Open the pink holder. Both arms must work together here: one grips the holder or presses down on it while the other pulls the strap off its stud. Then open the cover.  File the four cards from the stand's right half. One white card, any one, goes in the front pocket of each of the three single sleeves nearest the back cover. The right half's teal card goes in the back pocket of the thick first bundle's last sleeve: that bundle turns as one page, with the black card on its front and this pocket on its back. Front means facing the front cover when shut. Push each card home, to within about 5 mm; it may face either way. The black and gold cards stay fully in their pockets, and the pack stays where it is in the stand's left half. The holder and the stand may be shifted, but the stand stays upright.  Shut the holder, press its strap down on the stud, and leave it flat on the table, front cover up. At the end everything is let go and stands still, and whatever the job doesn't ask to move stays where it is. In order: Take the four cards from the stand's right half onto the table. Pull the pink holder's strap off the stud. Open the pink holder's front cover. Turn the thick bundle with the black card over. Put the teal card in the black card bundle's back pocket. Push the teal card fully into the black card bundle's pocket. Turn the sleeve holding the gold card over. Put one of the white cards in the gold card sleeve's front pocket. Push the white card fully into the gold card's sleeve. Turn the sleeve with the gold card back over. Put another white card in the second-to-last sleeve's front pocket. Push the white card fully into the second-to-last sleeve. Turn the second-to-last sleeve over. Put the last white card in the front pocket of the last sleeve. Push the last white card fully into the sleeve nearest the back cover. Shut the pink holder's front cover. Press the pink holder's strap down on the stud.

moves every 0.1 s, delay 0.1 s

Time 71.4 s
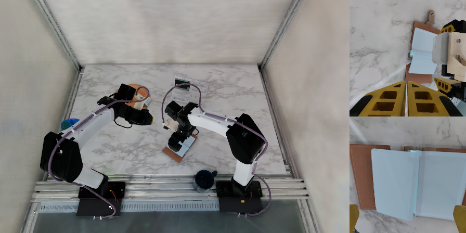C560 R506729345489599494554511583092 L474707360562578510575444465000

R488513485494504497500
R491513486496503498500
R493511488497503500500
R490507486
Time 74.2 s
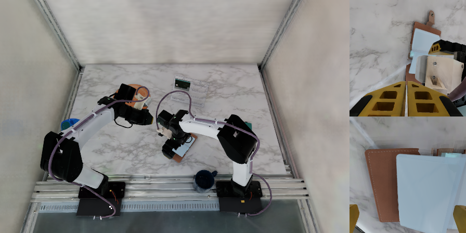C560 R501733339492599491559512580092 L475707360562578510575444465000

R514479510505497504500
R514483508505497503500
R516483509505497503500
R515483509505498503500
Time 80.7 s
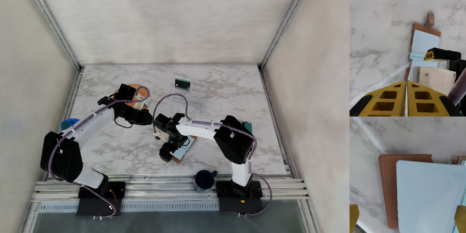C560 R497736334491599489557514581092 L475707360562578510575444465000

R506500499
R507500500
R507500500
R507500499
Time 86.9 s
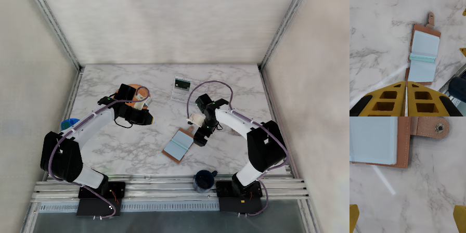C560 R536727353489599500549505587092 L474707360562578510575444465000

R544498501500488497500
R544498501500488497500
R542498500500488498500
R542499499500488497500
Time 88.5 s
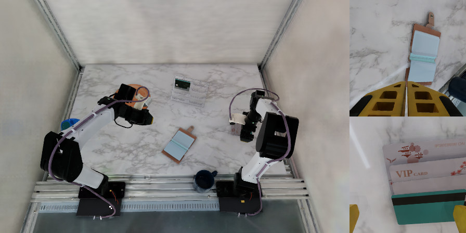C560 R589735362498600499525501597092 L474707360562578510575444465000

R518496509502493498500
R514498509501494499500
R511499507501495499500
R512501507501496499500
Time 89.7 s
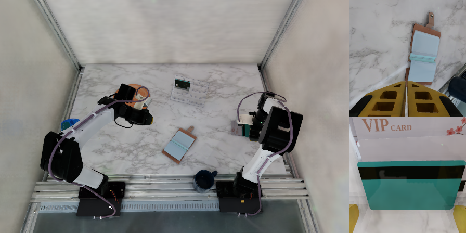C560 R600739365500600500516500599092 L474707360562578510575444465000

R503494505
R503494504
R503494504
R502495502
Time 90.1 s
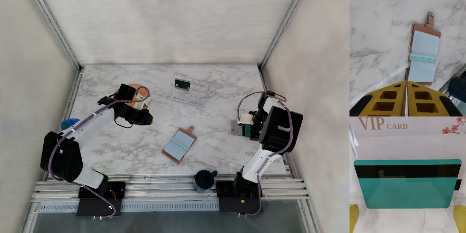C560 R600739366500600501515499599092 L474707360562578510575444465000

R500498499
R499499497
R499500496
R498500496
R498500496
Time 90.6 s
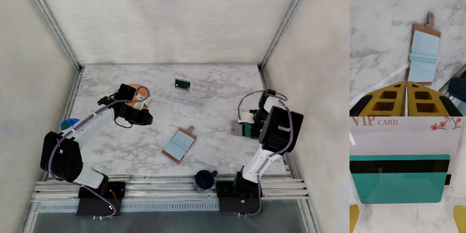C560 R601738368501600502515498599092 L474707360562578510575444465000

R498500496
R499500497
hold
hold
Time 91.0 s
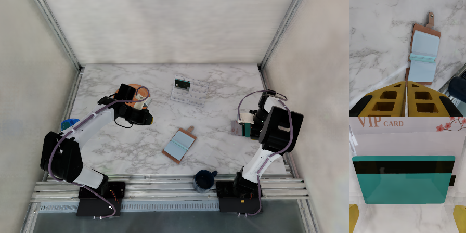C560 R601738367500600501515499599092 L474707360562578510575444465000

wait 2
R500503500
R500506499
R501508499
R501510500
R500509500
R500508500
R500506501
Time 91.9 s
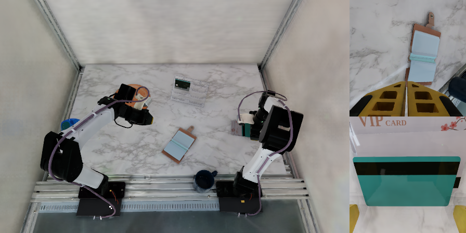C560 R601739366500600499515501599092 L474707360562578510575444465000

R500506501
R500506501
R500506501
R500506501
R500504500
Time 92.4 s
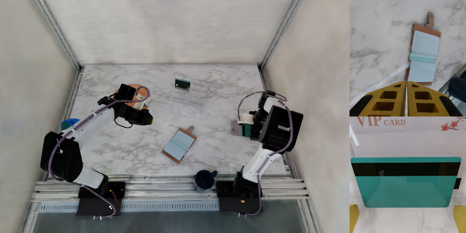C560 R601739366500600500515500599092 L474707360562578510575444465000

R500502501
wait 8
R500501500499500500500
R500501500498500500500
hold
hold
hold
hold
hold
R499500500497500501500
R499500500497500501500
R499500500497500501500
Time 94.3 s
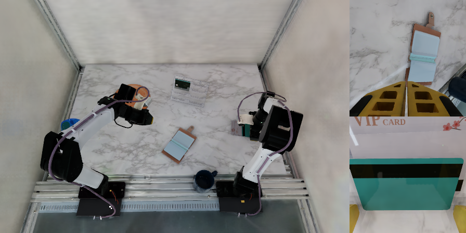C560 R601740366500600500515500599092 L474707360562578510575444465000

hold
hold
hold
R498501498
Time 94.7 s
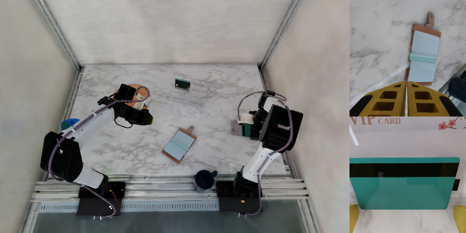C560 R601740367500600500515500599092 L474707360562578510575444465000

R499501497
R499501497
R499501497
R499501497499500500495
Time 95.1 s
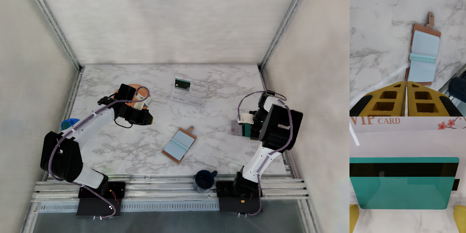C560 R601740367499600499515501599092 L474707360562578510575444465000

R499501497499500500495
R499501497499500500495
R499501497499500500495
R499501497499500500495
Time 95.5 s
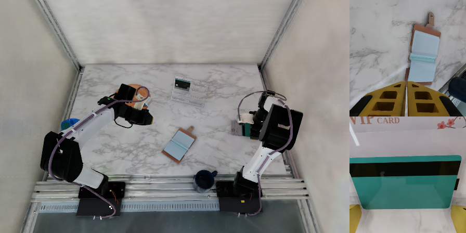C560 R601740367500600499515501599086 L474707360562578510575444465000

R499501497
R499501497
R499501497
R499501497499500501495
R499501497499500500508
R499501497
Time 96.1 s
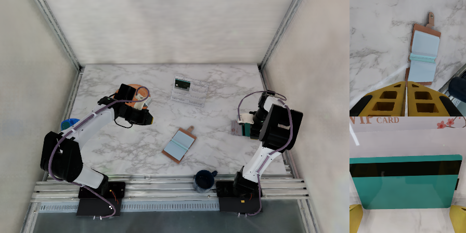C560 R601740367500600499515501599084 L474707360562578510575444465000

R499501497
R499501497
R499501497
R499501497
R499501497
R499501497
R499501497
R499501497
R499501497
R499501497
R499493497
R499486497
R499479497
R499471498
R500472502
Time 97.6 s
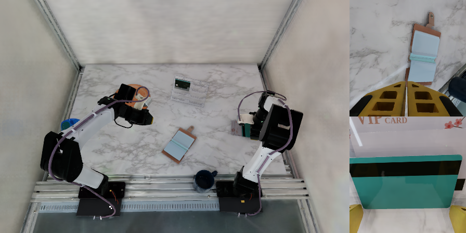C560 R601739365499600495515505599084 L474707360562578510575444465000

R502474509504500499500
R505476516508500498500
R506477519509500498500
R506478520510500498500
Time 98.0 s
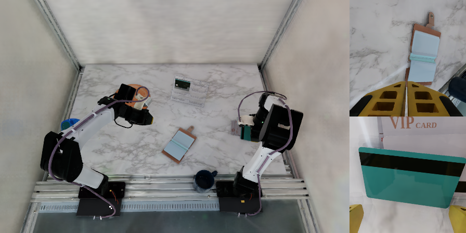C560 R599738361497599488515512598083 L474707360562578510575444465000

R506478522511500498500
R505481519510500498500
R503486513507500498500
R501493508505500499500
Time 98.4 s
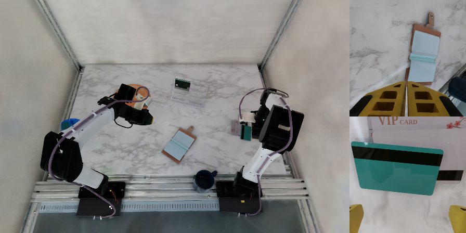C560 R601734365499600494515506599083 L474707360562578510575444465000

R500499504
R500501503
R500501503
R499501503
R499501503
R499501503
R500501502
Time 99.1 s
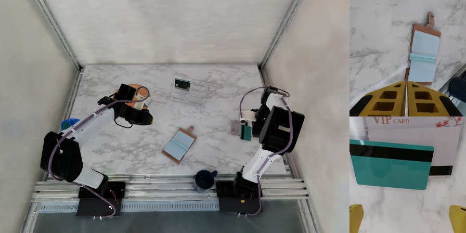C560 R601733366500600497515503599083 L474707360562578510575444465000

hold
hold
hold
R499501498
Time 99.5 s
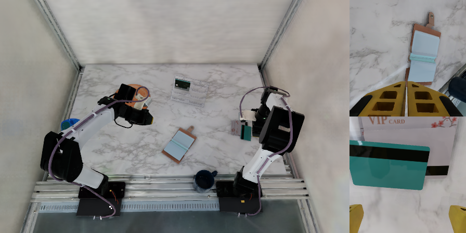C560 R601733367500600498515502599083 L474707360562578510575444465000

R500501498
R500501498
R499502498
R499502498
R499502498
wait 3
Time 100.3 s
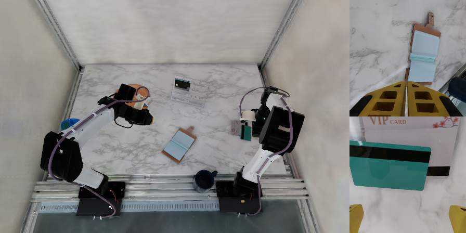C560 R601733366500600498515502599083 L474707360562578510575444465000

R498505494500502500500
R496508490500504500500
R496508490500505500500
R497506494501505500514
R498505497502505499510
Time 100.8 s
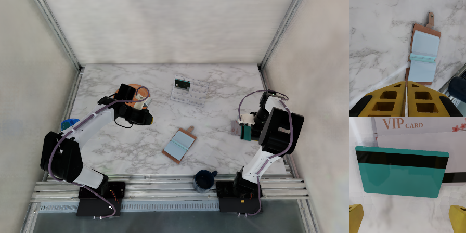C560 R600735363499600496517504598085 L474707360562578510575444465000

R497505497502505499506
R497505497502505500500
R499503499502504500500
R499505501502503500500
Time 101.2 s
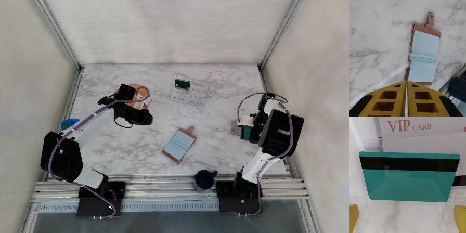C560 R599737361500600497521503598092 L474707360562578510575444465000

R500506502
R500506502
R501504502
R501503502
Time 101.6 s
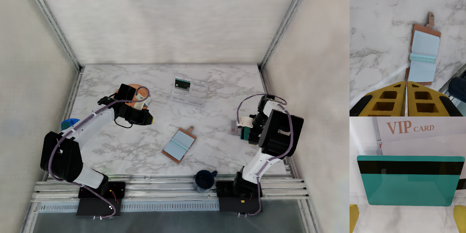C560 R599739360500600498522502597092 L474707360562578510575444465000

R500502502
R499502501
R499502501
hold
hold
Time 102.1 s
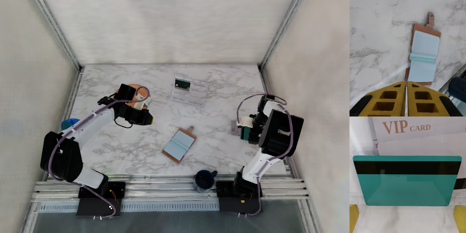C560 R599739361500600499523501597092 L474707360562578510575444465000

hold
hold
hold
hold
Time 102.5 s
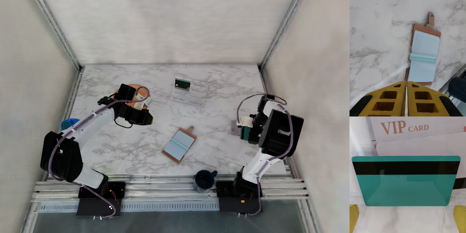C560 R599739361500600499524501597092 L474707360562578510575444465000

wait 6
R500503500
R500503500
R500504500
R500504500
R500504499
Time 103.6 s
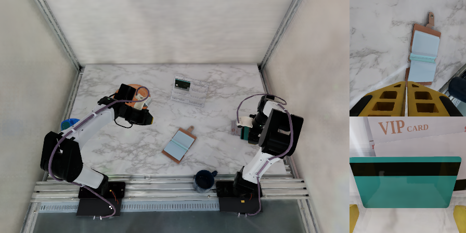C560 R599739361500600499524501597092 L474707360562578510575444465000

R499503498
R499502498
R499502497
R499502497
R499502497
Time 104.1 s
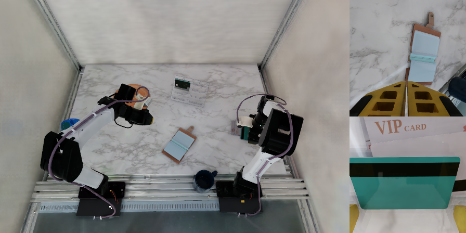C560 R599740362500600500524501597092 L474707360562578510575444465000

R499501498
R499501498
R499501498
R499502498
R499502498
R499502498
R500501499
R499502498
R499502498
R499502498
R499502498
R499501498
R499502498
R499501498500499499500
R499501499501499499500
R500501498
R499501498
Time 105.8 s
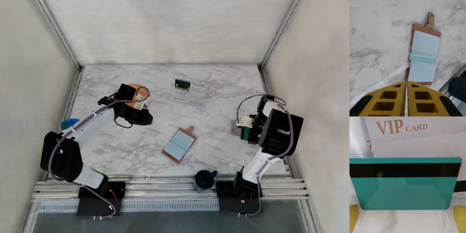C560 R599740361500600500524500597092 L474707360562578510575444465000

hold
R499501498
R499501498
hold
R499501498
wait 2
R499500498
R499500498500500500495
R499500498500500500495
R499500499500499500495
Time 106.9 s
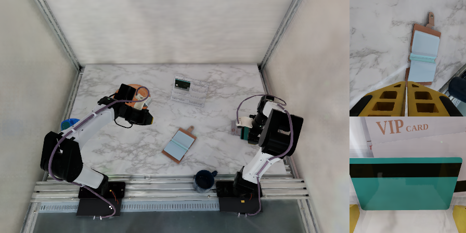C560 R599740361500600500524500597090 L474707360562578510575444465000

R500500499500499500495
R500500499500500500495
hold
hold
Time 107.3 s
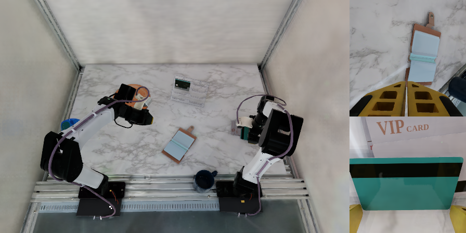C560 R599740361500600500524500597085 L474707360562578510575444465000

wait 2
R500500499500499500495
R500500499500499500495
R500500499500500500495
R500500499500500500508
hold
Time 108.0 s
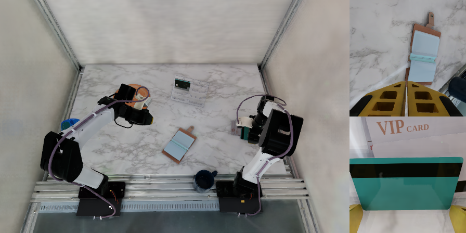C560 R599740361500600500524500597084 L474707360562578510575444465000

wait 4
R500497499
R500493499
R500482499
R500471499
R500471499
R501472501
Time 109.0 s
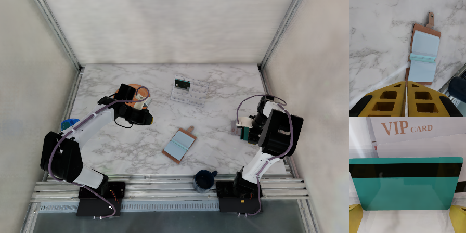C560 R598739360499600498524502597085 L474707360562578510575444465000

R502476504
R502479504
R502483505
R501490502
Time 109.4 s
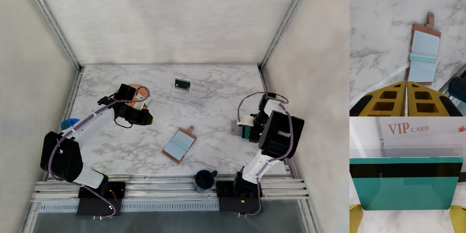C560 R599735361500600499524501597085 L474707360562578510575444465000

R500497500
hold
hold
hold
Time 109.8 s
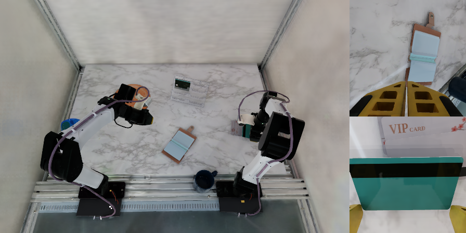C560 R598733361500600500524500597085 L474707360562578510575444465000

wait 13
R488490499500495500500
R476479497500491500500
R463479493500486500500
R456482487499484500500
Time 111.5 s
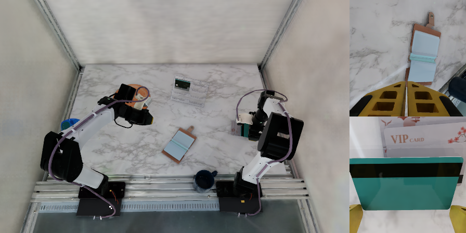C560 R595731362500600501518499598085 L474707360562578510575444465000

R459491483498485500500
R458500477495486500500
R457505473493486500500
R460504474493487500500
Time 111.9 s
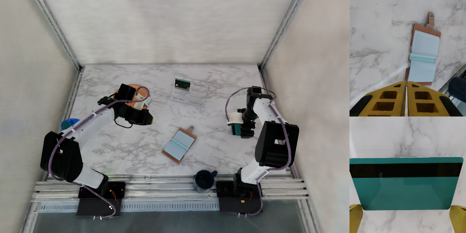C560 R581726362501600505500495600085 L474707360562578510575444465000

R461503475494487500500
R462502475495488499500
R464503475494489499500
R464503474494488499500
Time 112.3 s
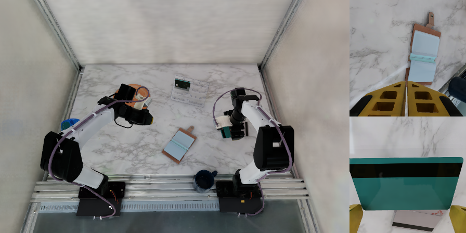C560 R566725360499600504482495598085 L474707360562578510575444465000

R464503475494489498500
R467503475495489498500
R466502476495489498500
R467502478496489498500
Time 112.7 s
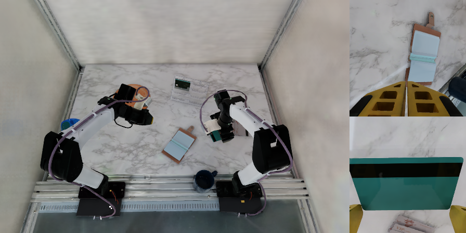C560 R553725356499600503465497594085 L474707360562578510575444465000

R469501480496489498500
R468501482496489497500
R466500484496489497500
R467501487496489497500
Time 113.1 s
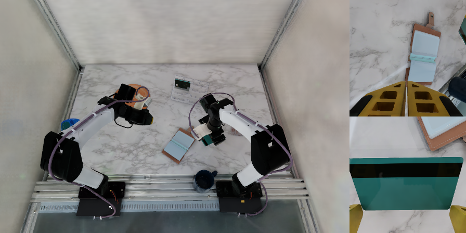C560 R540724352498600503451496587085 L474707360562578510575444465000

R467503486496489496500
R467504486496488496500
R469504486496489496500
R469504486496488496500
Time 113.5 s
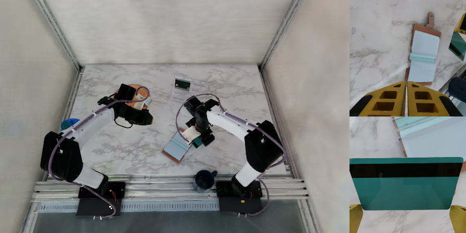C560 R526724350497600503437496578085 L474707360562578510575444465000

R470504487496488495500
R471504487496489495500
R483505489496492495500
R489506490496494495500
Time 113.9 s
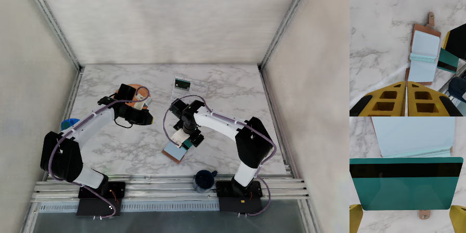C560 R513723347496600503427496568085 L474707360562578510575444465000

R492506490496494495500
R490506491497493495500
R491506490497493495500
R495506491497494495500
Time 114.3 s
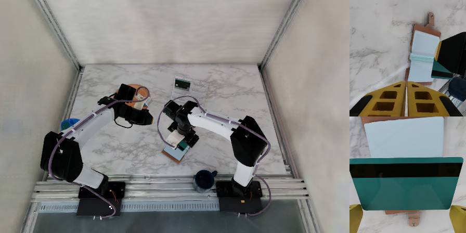C560 R508723346496600502423496564085 L474707360562578510575444465000

R497506493497495495500
R498507493497495495500
R498507493497495494500
R498507493497495494500
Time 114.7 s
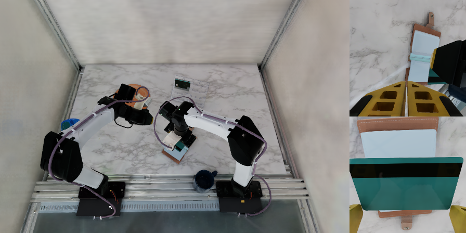C560 R504722345496600502421496561085 L474707360562578510575444465000

R500507493497496494500
R504507494497497495500
R507507494497498495500
R507507495497498495500
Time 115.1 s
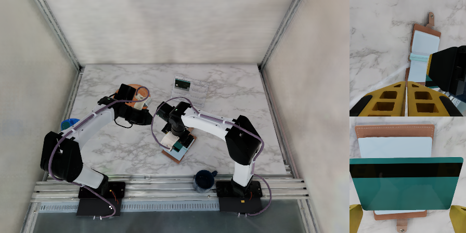C560 R502722345496600502419496558085 L474707360562578510575444465000

R507507495497499495500
R507507495497499495500
R506507496497499495500
R505505497498499496500
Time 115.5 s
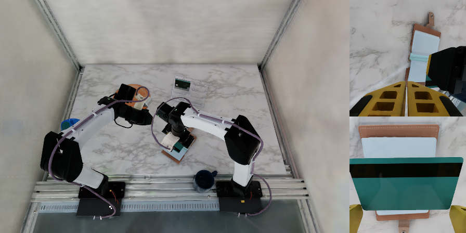C560 R503723344499600500418499558085 L474707360562578510575444465000

R503502498
hold
hold
hold
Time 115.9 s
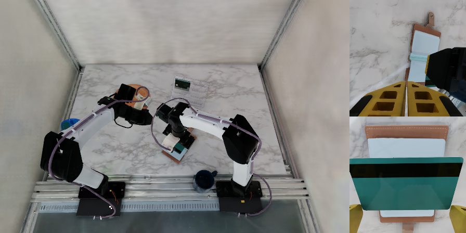C560 R504724343501600498418502557085 L474707360562578510575444465000

hold
hold
hold
hold
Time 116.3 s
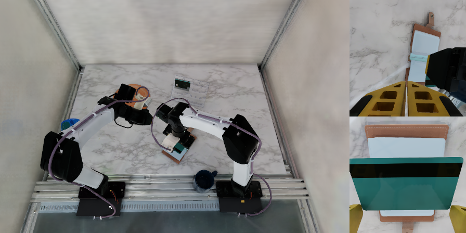C560 R504724343501600499418502557085 L474707360562578510575444465000

R504502507507500496500
R508505512513500492500
R512507517518501488500
R514510520520502487500
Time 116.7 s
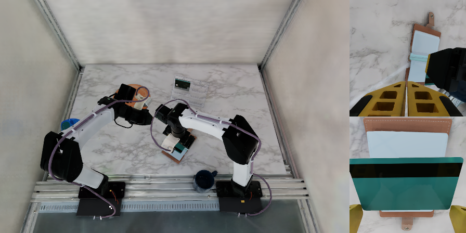C560 R505724345506600505417502556085 L474707360562578510575444465000

R512511517516503490500
R512513517515504491500
R511514516515504492500
R511515515514504492500
